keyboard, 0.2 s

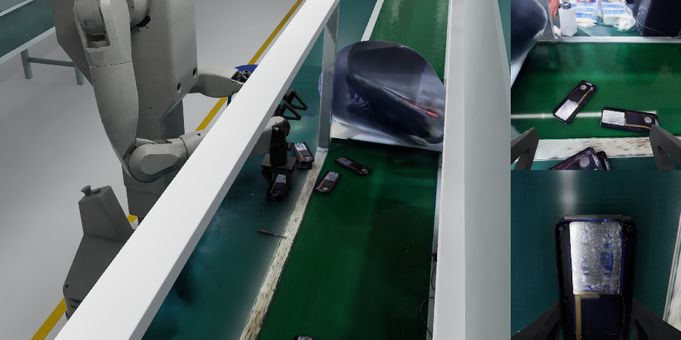R 79 1117 1789, 4 99 13, 96 0 -28, 55. L 155 942 1961, 88 38 -30, -31 -3 -95, 89. Base. Head 0 66. Camera 1150, 0 51 86, 100 0 0

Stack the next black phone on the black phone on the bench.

R> a2 f1 w1 x10
